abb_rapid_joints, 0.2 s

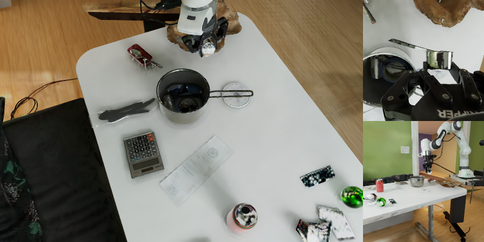R joints -15 20 34 -121 3 138 -9, 530 216 176, -10 20 -97, -40 89 22, 50. Camera 1125 140 823, -46 0 -89, -2 100 1
MoveAbsJ [-14.9,20.4,34.0,-121.0,2.7,137.6,-9.3], vmax, fine, tool0;
g_MoveTo 49.9;

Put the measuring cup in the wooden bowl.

MoveAbsJ [-17.3,17.7,37.2,-125.0,5.7,133.0,-17.3], vmax, fine, tool0;
g_MoveTo 9.3;
